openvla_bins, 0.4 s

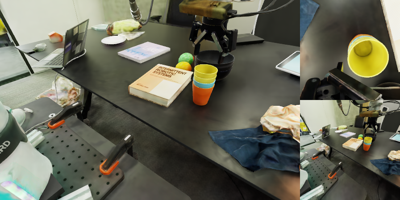R 193 -137 587, 1 81 59, -64 -44 63, 91. Camera 412, -2 -81 -58

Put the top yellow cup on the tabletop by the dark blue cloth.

128 129 129 128 128 128 254
